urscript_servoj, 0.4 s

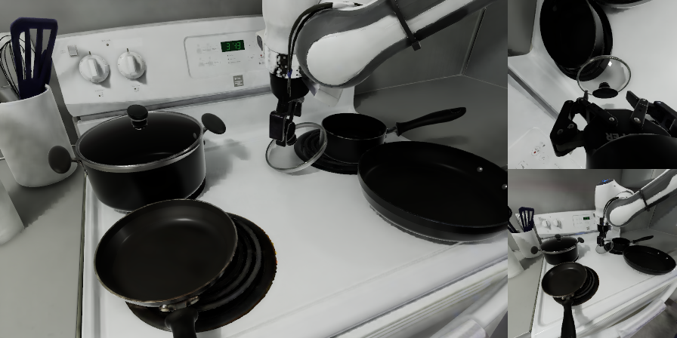R joints 13 31 9 -90 -30 129 1, 717 200 85, 29 -23 -93, -53 77 -36, 89. Camera 201 574 390, 74 -41 -54, -49 -87 -2
servoj([0.2329, 0.5389, 0.1510, -1.5668, -0.5194, 2.2515, 0.0215])
rq_move(0)

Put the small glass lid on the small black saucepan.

servoj([0.2277, 0.5712, 0.1393, -1.5631, -0.5326, 2.3049, 0.0230])
rq_move(1)
